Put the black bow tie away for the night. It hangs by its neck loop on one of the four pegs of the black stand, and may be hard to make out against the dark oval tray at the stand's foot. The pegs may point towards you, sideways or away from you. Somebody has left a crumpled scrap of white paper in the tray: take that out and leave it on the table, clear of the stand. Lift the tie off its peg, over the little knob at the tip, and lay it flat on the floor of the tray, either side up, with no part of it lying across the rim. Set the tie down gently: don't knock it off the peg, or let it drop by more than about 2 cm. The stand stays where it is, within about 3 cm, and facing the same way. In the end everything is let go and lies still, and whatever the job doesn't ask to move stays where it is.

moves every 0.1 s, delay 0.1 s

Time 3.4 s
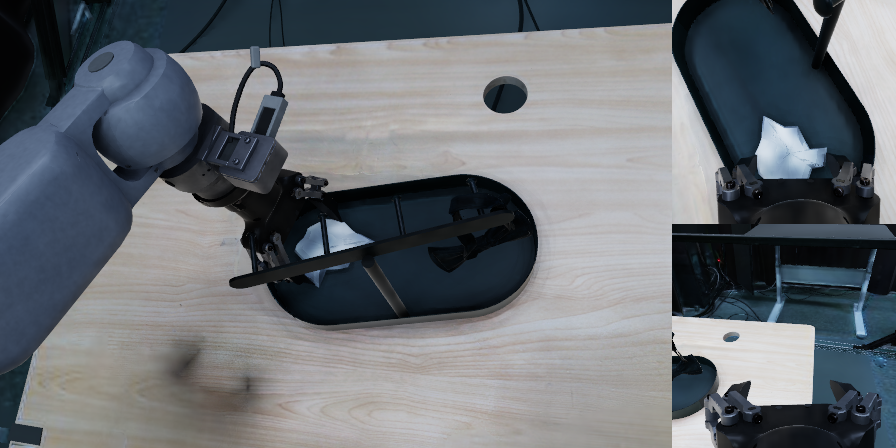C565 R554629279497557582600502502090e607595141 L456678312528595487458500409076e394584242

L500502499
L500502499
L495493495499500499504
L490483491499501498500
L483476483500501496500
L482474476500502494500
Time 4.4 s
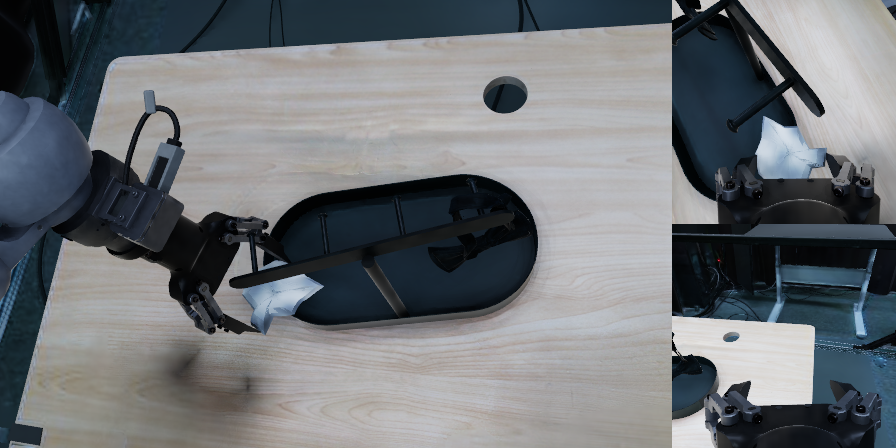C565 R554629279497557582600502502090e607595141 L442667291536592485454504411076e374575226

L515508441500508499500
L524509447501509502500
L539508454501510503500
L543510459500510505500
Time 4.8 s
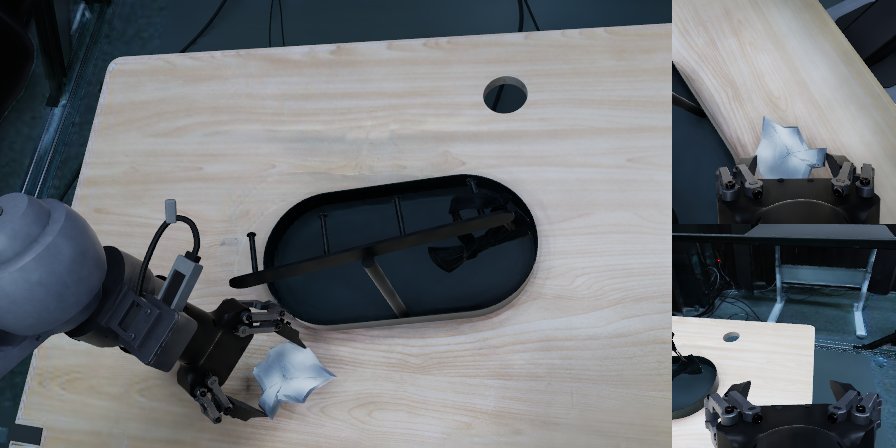C565 R554629279497557582600502502090e607595141 L450671272531593482444503417076e369574220

L540511469500509504500
L532512478500507503500
L519512489500504503500
L514512492499503502500
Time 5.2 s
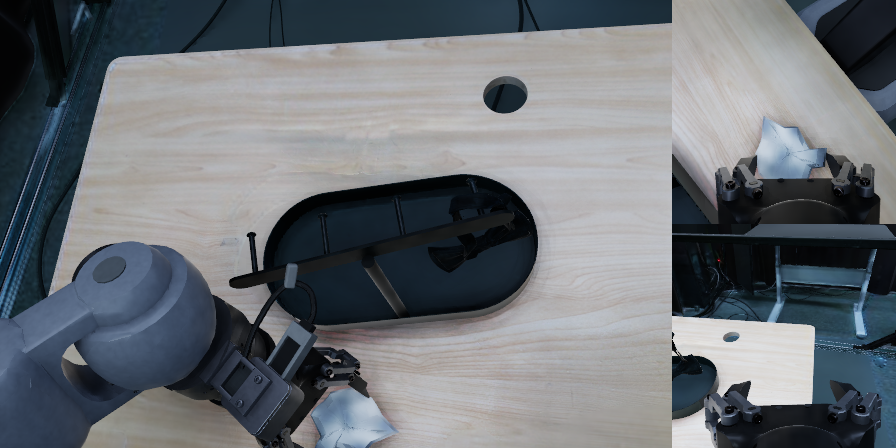C565 R554629279497557582600502502090e607595141 L464677263524595480435500424076e374580224

L505507496500501501514
L501503498500500500512
L501500499500500500509
L501500498e500496504
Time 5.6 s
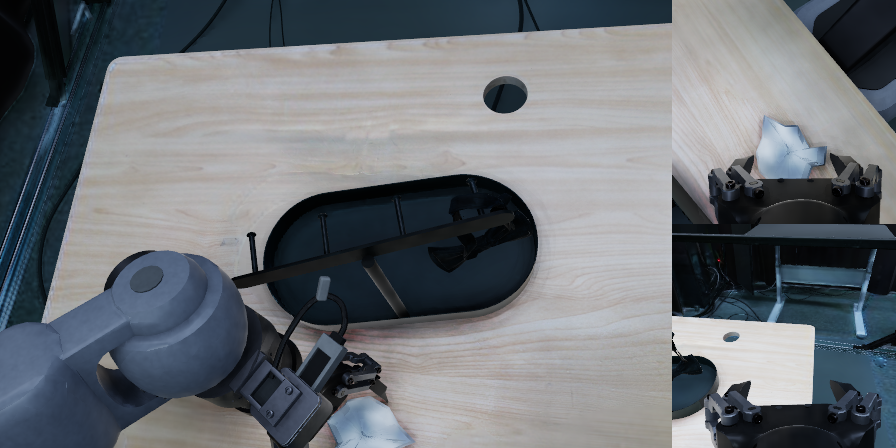C565 R554629279497557582600502502090e607595141 L465678263523595480435500424087e377581225

L501500498e500496504
hold
hold
hold
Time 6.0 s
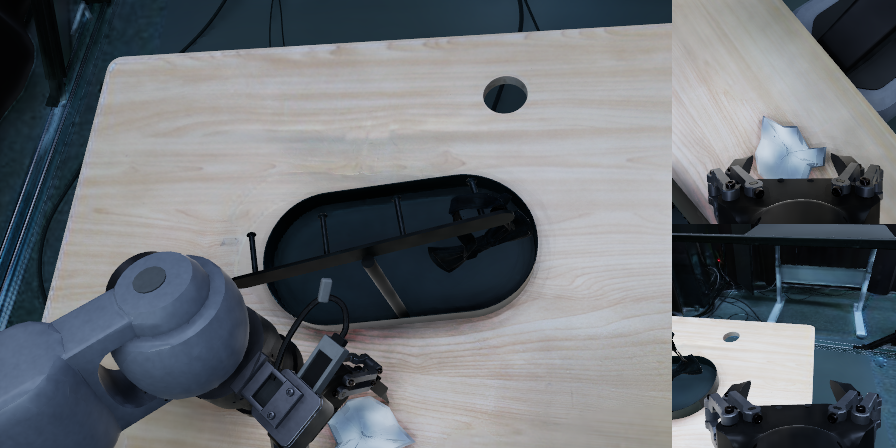C565 R554629279497557582600502502090e607595141 L465679262522595479435499424087e376581226

L502487502
L502475504500502499500
L508461510502505498500
L513454513503506498500
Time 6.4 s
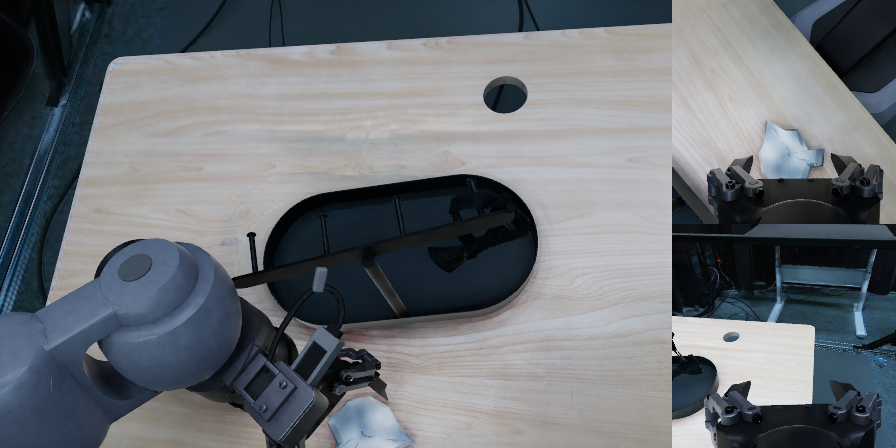C565 R554629279497557582600502502090e607595141 L466670263522595479433499426087e377578228

L523449519505510497500
L529447522506513497500e514482529
L533448526506514496494e519479534
L531450529506514497494
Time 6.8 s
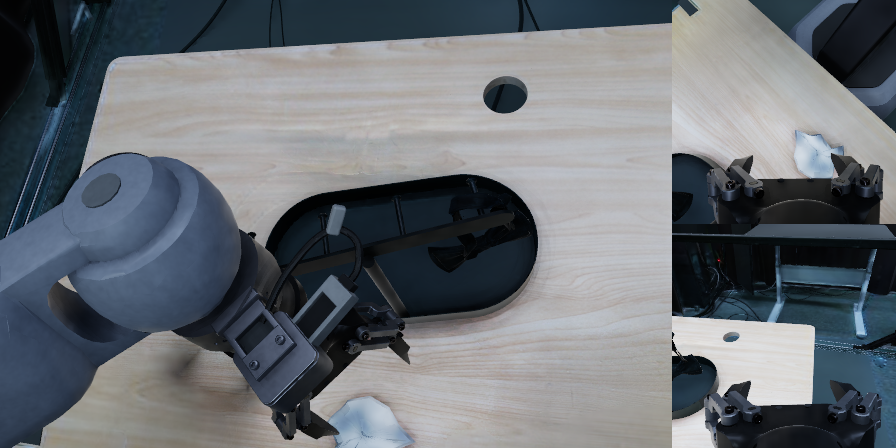C565 R554629279497557582600502502090e607595141 L476649271523595481421507439086e381573237

L531454532505514498488
L532455535504514498488
L532460542504514498488e536471537
L531465547504514499490e539463536
